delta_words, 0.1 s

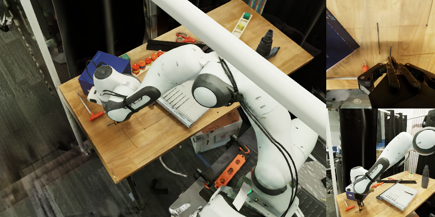R -223 1208 708, 1 100 1, 52 0 -85, 2. Camera 1234, -1 84 54, 100 1 0

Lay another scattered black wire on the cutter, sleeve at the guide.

R right 2 down 1 near 3 tipaway 0 close 2
